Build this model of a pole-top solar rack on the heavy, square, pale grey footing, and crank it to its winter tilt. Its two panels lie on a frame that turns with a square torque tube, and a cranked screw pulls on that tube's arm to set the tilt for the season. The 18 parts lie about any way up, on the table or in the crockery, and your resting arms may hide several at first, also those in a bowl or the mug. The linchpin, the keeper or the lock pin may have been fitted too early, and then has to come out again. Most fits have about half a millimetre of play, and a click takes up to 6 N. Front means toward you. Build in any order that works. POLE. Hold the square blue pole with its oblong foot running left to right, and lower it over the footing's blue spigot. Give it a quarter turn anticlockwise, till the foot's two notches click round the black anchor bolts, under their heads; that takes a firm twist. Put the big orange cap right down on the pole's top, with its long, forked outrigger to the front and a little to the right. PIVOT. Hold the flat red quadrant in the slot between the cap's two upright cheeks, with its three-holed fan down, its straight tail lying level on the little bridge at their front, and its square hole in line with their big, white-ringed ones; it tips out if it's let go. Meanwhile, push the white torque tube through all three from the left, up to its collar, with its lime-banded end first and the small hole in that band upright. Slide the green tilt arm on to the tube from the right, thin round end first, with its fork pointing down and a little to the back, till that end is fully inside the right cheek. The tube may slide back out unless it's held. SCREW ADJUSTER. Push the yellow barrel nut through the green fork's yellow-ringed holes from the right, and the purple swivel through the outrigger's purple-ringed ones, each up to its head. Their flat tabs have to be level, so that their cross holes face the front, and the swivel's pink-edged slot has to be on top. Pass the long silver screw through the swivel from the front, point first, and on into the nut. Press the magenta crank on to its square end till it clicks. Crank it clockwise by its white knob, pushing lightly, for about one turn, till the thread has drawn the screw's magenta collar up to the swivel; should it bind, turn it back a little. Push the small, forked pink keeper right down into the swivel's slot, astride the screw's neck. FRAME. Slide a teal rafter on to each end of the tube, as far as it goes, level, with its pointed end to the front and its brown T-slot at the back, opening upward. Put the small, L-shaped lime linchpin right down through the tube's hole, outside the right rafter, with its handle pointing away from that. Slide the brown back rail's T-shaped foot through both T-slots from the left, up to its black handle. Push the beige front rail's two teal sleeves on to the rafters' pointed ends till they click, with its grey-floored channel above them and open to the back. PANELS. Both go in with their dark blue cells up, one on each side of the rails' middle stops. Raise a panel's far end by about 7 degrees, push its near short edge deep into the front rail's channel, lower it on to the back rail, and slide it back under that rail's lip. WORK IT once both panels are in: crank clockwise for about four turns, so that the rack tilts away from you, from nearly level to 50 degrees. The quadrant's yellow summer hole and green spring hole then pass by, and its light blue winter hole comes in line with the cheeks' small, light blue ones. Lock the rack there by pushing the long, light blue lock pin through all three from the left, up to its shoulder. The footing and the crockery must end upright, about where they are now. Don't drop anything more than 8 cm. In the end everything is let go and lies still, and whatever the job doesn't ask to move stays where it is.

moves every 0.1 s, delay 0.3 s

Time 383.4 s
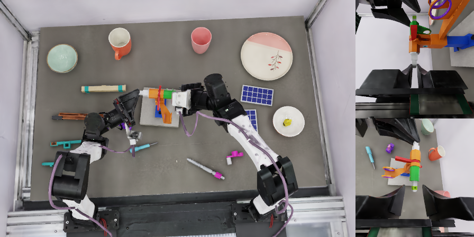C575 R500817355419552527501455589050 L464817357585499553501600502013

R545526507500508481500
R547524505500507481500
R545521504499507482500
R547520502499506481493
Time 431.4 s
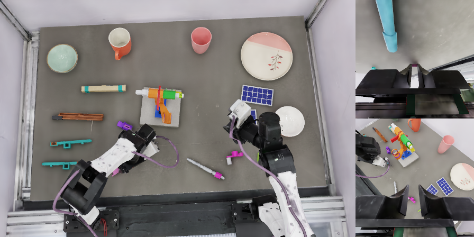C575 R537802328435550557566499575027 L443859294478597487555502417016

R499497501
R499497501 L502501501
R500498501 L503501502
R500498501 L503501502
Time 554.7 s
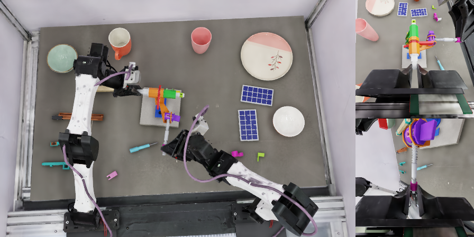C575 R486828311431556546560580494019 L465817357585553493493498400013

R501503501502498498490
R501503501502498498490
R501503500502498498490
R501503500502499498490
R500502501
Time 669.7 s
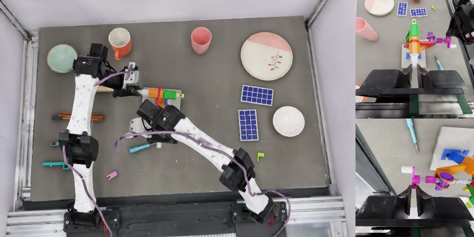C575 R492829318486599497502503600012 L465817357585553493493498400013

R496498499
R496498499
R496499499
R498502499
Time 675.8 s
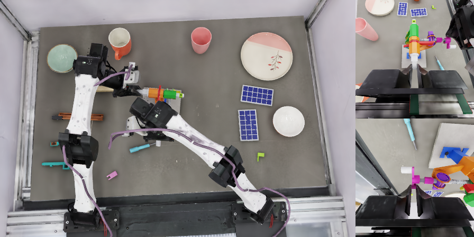C575 R491828319495600497503503600011 L465817357585553493493498400013

R498494497502500504490
R498494497502500504490
R498493497502500504490
R498490497502500505490
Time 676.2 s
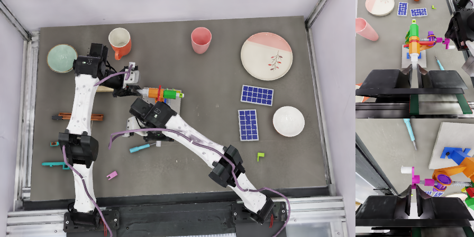C575 R491830319495600497503503600011 L465817357585553493493498400013

R498491496502500505490
R498491496502500505490
R499490496501500505490
R499491496501500504490
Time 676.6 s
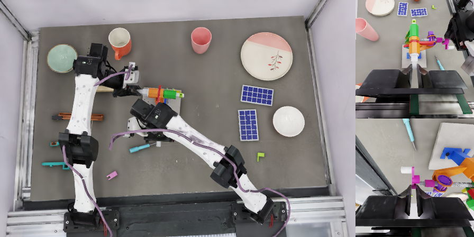C575 R491831320494600498503502600011 L465817357585553493493498400013

R499494496500499504490
R499498496
R500501496499499502490
R500503496
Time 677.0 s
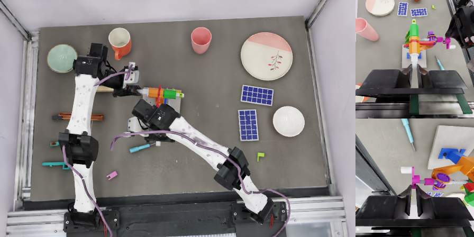C575 R491828320490600501503500600011 L465817357585553493493498400013

R501503496500499501490
R500501497500499502490
R501499497
R500498498500499503490
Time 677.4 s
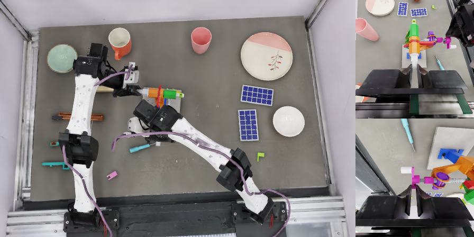C575 R491828319488599502503499600011 L465817357585553493493498400013

R500499497
R501501497500499502490
R500501498500500502490
R501501498500500502490
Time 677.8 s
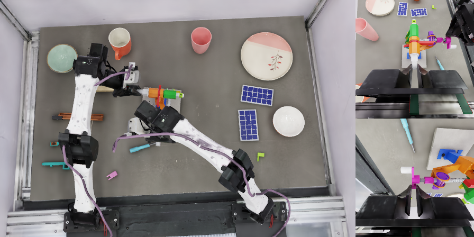C575 R491828319486599503502498600011 L465817357585553493493498400013

R501501498
R502500501
R502500505
R502500505
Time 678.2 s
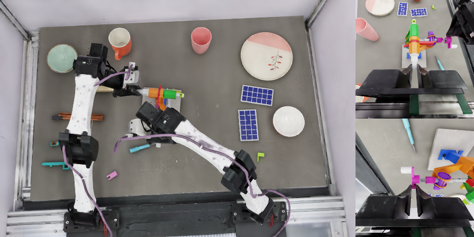C575 R491828318484599502502498600011 L465817357585553493493498400013

R502500505
R501500503
R500500502
hold
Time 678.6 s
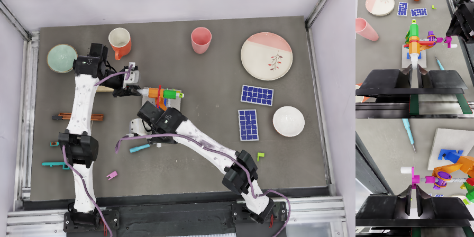C575 R492828319484599502502498600011 L465817357585553493493498400013

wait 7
R498499499
R497499498
R497499499500499500490
R497499499
R499500501
R501501503
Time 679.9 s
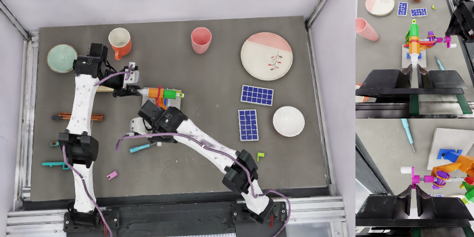C575 R492828319483599503502498600012 L465817357585553493493498400013

R502503504
R501503504
R501505506
R501505507
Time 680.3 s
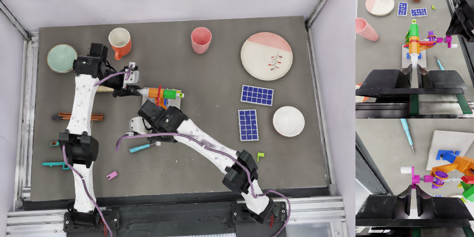C575 R491827320482598503501498600012 L465817357585553493493498400013

R501505507
R501505507
R501505507
R501505507
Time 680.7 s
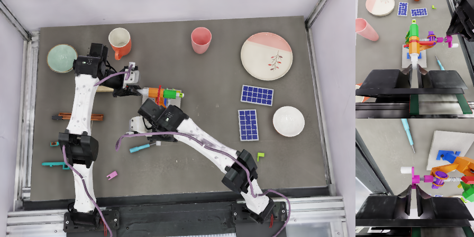C575 R491827320482598501501499600012 L465817357585553493493498400013

R501505506
R501504504
R500502501
hold
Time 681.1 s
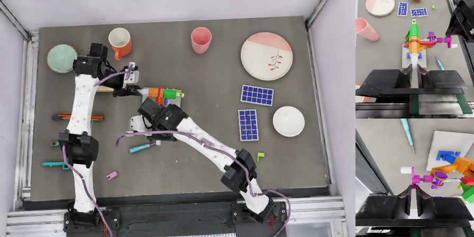C575 R491827321482598501501499600012 L465817357585553493493498400013

R498501499
R498501499
hold
hold
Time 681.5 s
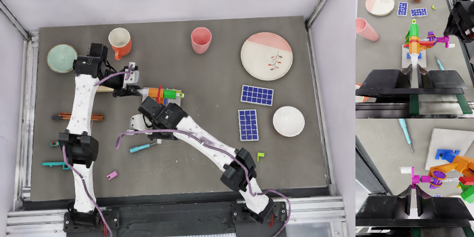C575 R492828322484599502501498600012 L465817357585553493493498400013

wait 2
R498500499
R496501499
R496501499
R496502500
R496500500
R497500500
R497499500
R498499500
hold
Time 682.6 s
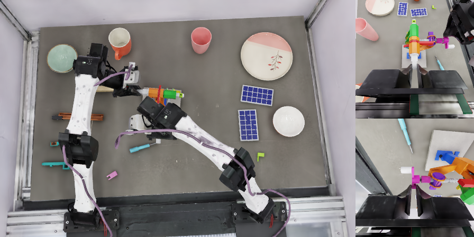C575 R491828322483599502501498600012 L465817357585553493493498400013

hold
hold
hold
R501500503501501500490
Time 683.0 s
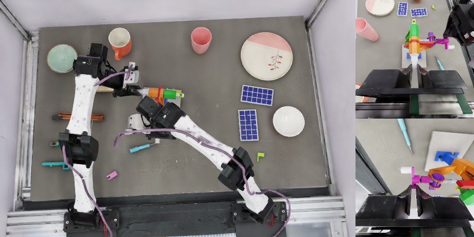C575 R490828322484599501501499600012 L465817357585553493493498400013

R502499506
R503499507
R503499509502502500490
R502499510503501500490
R502499513503502500490
R503498515503502501490
R503498515503502501490
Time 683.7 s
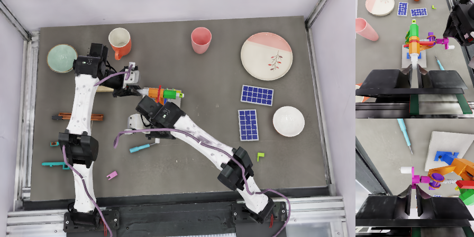C575 R490828322484599501501499600012 L465817357585553493493498400013

R503499515504502501490
R502499514504502501490
R502499514504502501490
R502499514504502501490
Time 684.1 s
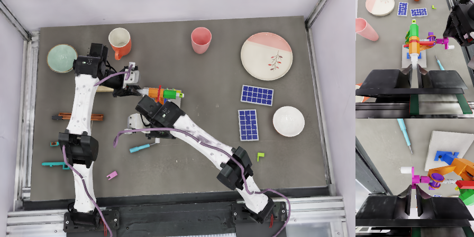C575 R490828323484599501501499600012 L465817357585553493493499400013

R503499514504502501490
R502499514504502501490
R502499513504502501490
R501499512504501501490
R501499511504501501490
R501499510504501501490
R500499510504501500490
R500499509504501500490
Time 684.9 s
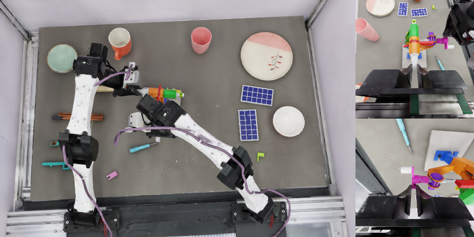C575 R491828323484599501502499600012 L465817357585553494493499400013

R500499509503500500490
R500499509503500500490
R500499509503500500490
R500500508503500500490
R500500508503500500490
R500500508503500500490
R500500508503500500490
R500500508503500500490
R500500508503500500490
R500500508503500500490
R500500509503501500490
R500499509503502500490
R500499510503502500490
R500499511503503500490
R500499511503503500490
R500499512504503500490
R500499512504502500490
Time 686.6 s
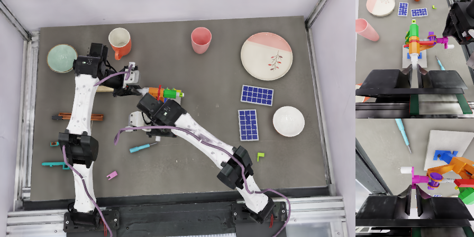C575 R491827324484599501503500600011 L465817357585553494493499400013

R500499512504502500490
R500499512504502500490
R500499512504502501490
R500499512504502501490
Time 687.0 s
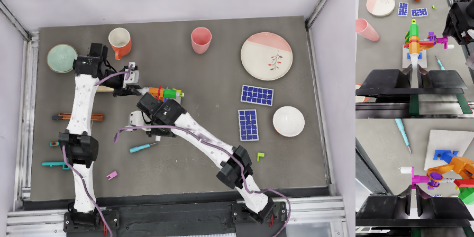C575 R491827324484599500503500600011 L465817357585553494493499400013

R500499512505502501490
R500499512505502500490
R500499512505502500490
R500499512505502500490
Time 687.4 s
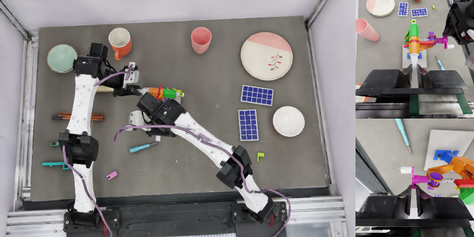C575 R491827324484599500504501600011 L465817357585553494493499400013

R500499512505502500490
R500499512505502500490
R500499512505502500490
R500499512505502500490
R501498513505502500490
R501498515506503500490
R501497516506503500490
R502497517507504500490
R501497518507503500490
R500497518507503500490
R500497518507503500490
R500497518507503500490
R500497518508503500490
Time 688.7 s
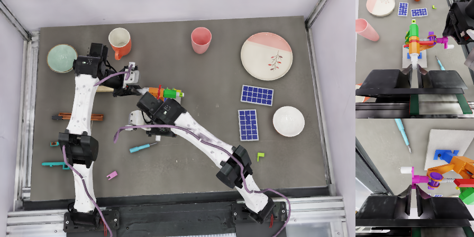C575 R491827324484599500504501600011 L465817357585553494493499400013

R501497518508503501490
R501497518508502501490
R501497518508502501490
R500497518508502501490
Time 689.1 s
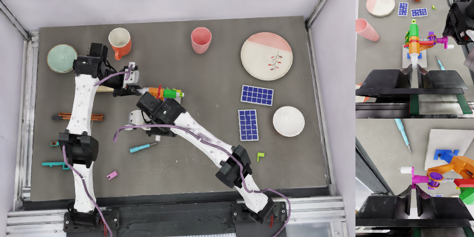C575 R491827324484599500505501600011 L465817357585553494493499400013

R501497518508502500490
R500497518508502501490
R500497518508502501490
R500497518508502501490
R500497518508502501490
R500497518508502501490
R499497518509503500490
R498497517511504500490
R500498516510506500490
R501498516509507500490
R501498516507504500490
R501499517506502500490
R500498518506499500490
R500498519507498500490
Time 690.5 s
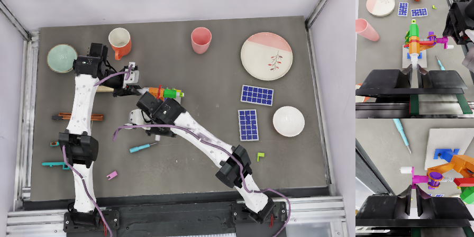C575 R491827324484599500508501600011 L465817357585553494493499400013

R498498519508496501490
R497498519510495501490
R497498520511496501490
R497498520513497501490
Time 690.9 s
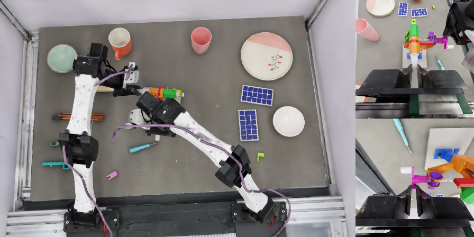C575 R491827324485599500508501600011 L465817357585553494493499400013

R497498520514498501490
R498498519515500501490
R498498517515501500490
R499498516514503499490
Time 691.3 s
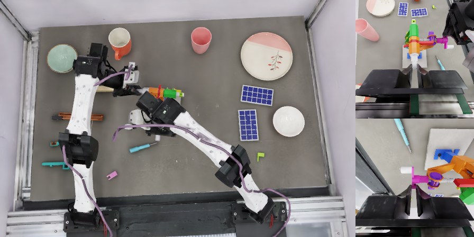C575 R491827324484599500506501600011 L465817357585553494493499400013

R500498516511504499490
R501498517509504499490
R501498518509503499490
R500498519508501499490
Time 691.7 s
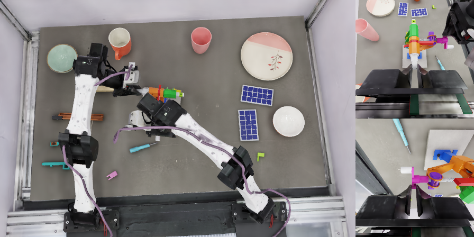C575 R491828324483599502507499600011 L465817357585553494493499400013

R500497519508501499490
R500497519508501499490
R500497518509501499490
R500498518509501500490
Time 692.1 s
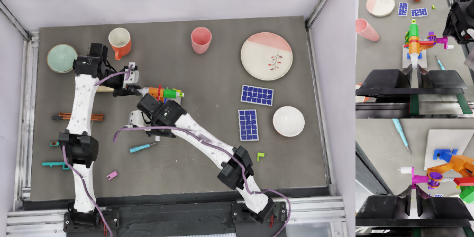C575 R491828324483599502507499600011 L465817357585553494493499400013

R500498519509501500490
R500498519509501500490
R500498518509501500490
R500498518509501500490
R500498518509501500490
R500498518509501500490
R500498518509501500490
R500498518509501500490
R500498518509501500490
R500497521510502500490 L500500497
R501497524511502500490 L500500496
R501497526512502499490 L500500495
R501496528513502499490 L499500494
R500496528513502499490 L499500495
R500496528513502500490 L499500495
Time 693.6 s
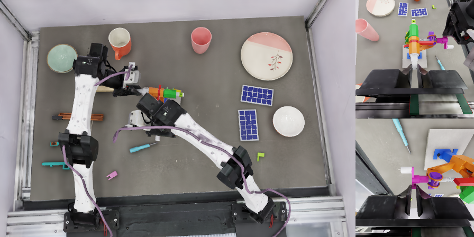C575 R491828324484599502507499600011 L465817357585553494493500400013

R500497522511502500490 L500500497
R500498517508501500490 L500500498
R500498516508501500490 L500500499
R500498513506501500490
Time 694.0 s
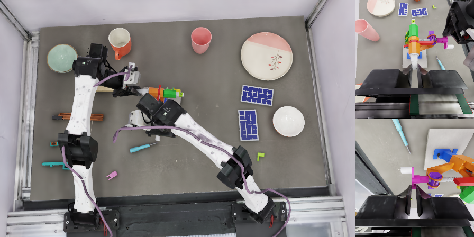C575 R491828324484599502507499600011 L465817357585553494493500400013

R500499510505501500490 L500500500
R500499507504500500490
R500499504502500500490
R500500501501500500490
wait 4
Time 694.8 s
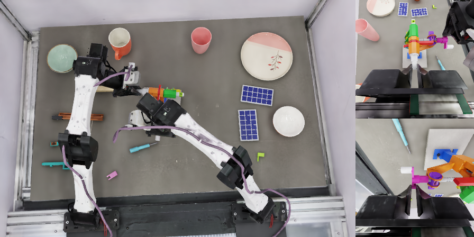C575 R491828324484599502507499600011 L465817357585553494493500400013

hold
R500500501501500500514
R500500500
R500500500500500500520
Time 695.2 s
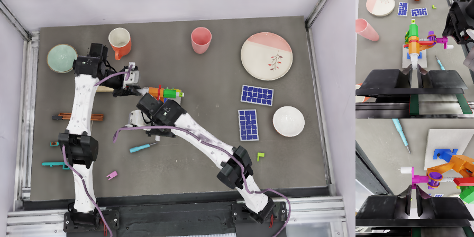C575 R491828324484599502507499600011 L465817357585553494493499400013

R499500495499499500508
R499500494498499500505
R499500492497498500500
R499500492497498500500
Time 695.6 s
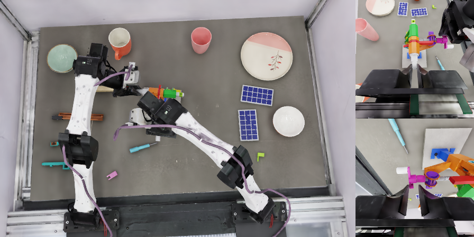C575 R491827326484599505509496600032 L465817357584553494493499400013

R499500492497499500500
R499500492
R499500492
R499500492
R499500493
R500500494
R501500495
R501500496
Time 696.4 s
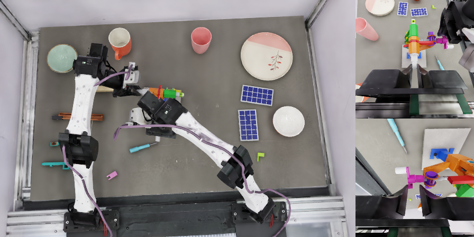C575 R491827326483598504509497600032 L465817357584553493493498400013

R502500496
R502500497
R502500497
R502500498 L500500502
R502500498 L500500502
L500500503
L501500503
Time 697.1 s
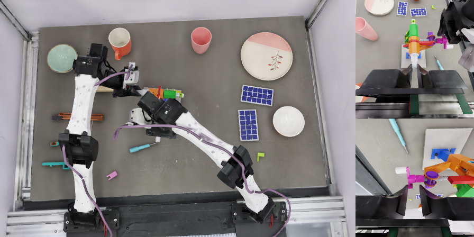C575 R491828325483599503508498600032 L465817357584553493493497400013

R505488496499502499500 L501500503
R509475494498504498500 L501500503
R501467496501510503500 L500500503
R493467499504515507500 L500500504
R492482497504518508500 L501500504
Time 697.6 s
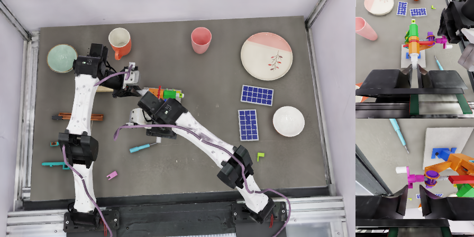C575 R492825325484599503508498600032 L465817356584553493493497400013

R492487496504520509500 L501500504
R491486495505520511500 L501500504
R491484495506520513500 L500500504
R491486495506520513505 L501500504
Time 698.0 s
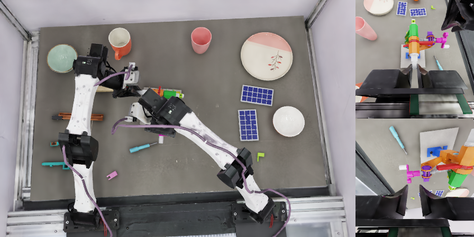C575 R490819326479597509522495598032 L465817356584553492493496400013

R491489496506520512505 L501500504
R490491496506520512505 L501500504
R489492496506520512500 L500500504
R490493496506520512500 L500500504
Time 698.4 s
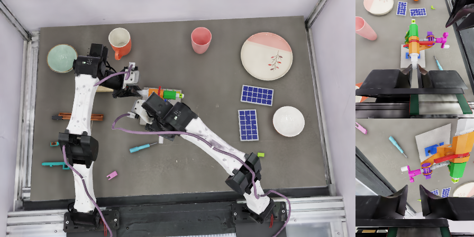C575 R490816324473595517538494592036 L465817356584553492493496400013

R490491497506520512500 L501500504
R490491497506521512500 L501500504
R491491498506521512500 L501500504
R492493497506521512500 L500500504
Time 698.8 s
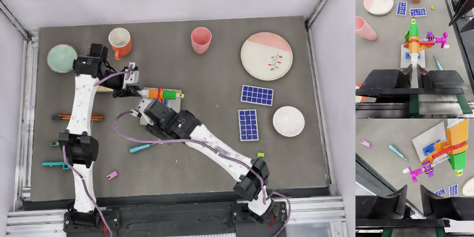C575 R489815322470592525552494585037 L465817356584553492493496400013

R492493497506521512500 L500500504
R492493498506521512500 L500500503
R492492498507521512500 L501500503
R493493499507521512500 L501500502
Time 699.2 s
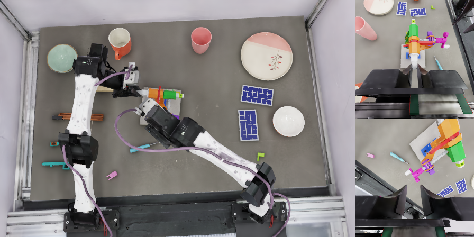C575 R489815320469588535567495574037 L465817356584553493493497400013

R493494499507521512500
R493494499507521512500
R493494500507522513500
R494494500507522513500
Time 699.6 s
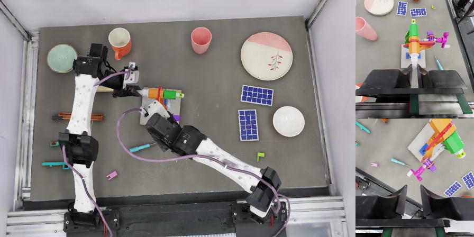C575 R488814318469584544579498561037 L465817356584553493493497400013

R495494499507522513500
R495493500507522512500
R495494500507522512500
R496495500507522512500
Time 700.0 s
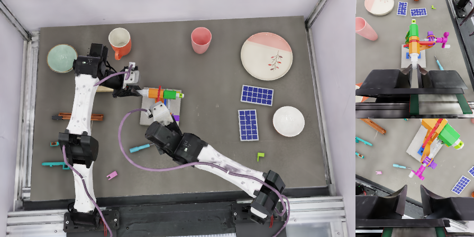C575 R487814316471580552588502547037 L465817357584553493493497400013

R498497499507522512500
R498496499508522512500
R498494500508522512500
R498494500508522512500
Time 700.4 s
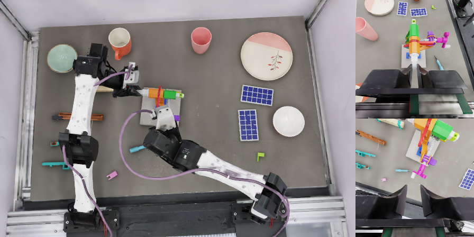C575 R486814315474576560595507531037 L465817357584553493493497400013

R499496500508522512500
R501498500508522511500
R501499499508522511500
R497499499508521512500
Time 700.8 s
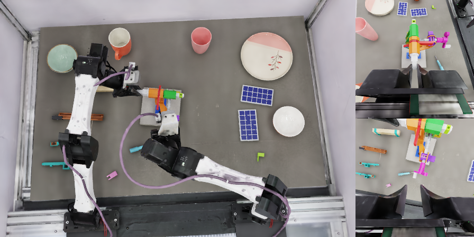C575 R485813313479571568598514515037 L465817357585553493493498400013

R494502498508519511500
R492513500506513508500
R492523502504509504500
R492529505503505501500
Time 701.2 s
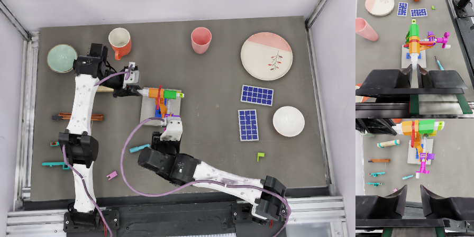C575 R484812312482566573597524502037 L465817357585553493493498400013

R491525505503503500500
R495519507503503500500
R499514508503503499500
R502514509503503498500
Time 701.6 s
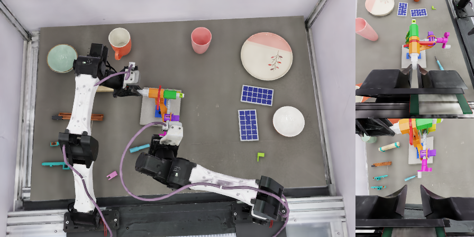C575 R481817311484564575596528496037 L465817357585553493493498400013

R504515510502503497500
R505517509502503496500
R506517511502503495500
R506516510502502495500
